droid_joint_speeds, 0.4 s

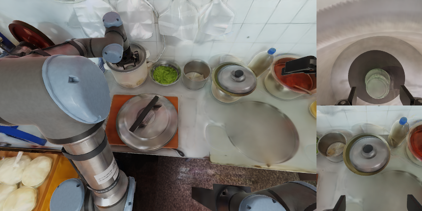R joints -72 -54 -112 -77 82 16, 377 -368 430, 49 0 -87, -2 -100 -1, 88. L joints -84 -116 -94 -53 89 166, 669 240 107, 12 0 -99, -33 94 -4, 64. Camera 75 1 766, 46 6 -89, 8 -100 -3

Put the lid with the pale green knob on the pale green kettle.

[0.00, 0.00, 0.00, 0.00, 0.00, 0.00, 0.00, 0.00, -0.04, -0.01, 0.05, 0.00, 0.00, 0.27]
